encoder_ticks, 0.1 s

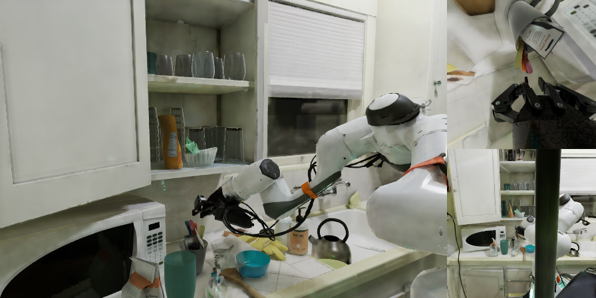R joints -97 61 68 -112 -136 165 108, 643 -323 194, 81 -19 -55, 47 78 42, 33. Camera 167 555 523, 39 -91 -10, -92 -40 -1
943,2740,2826,773,498,3928,3273,33

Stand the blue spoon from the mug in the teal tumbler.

947,2745,2824,791,515,3940,3262,33
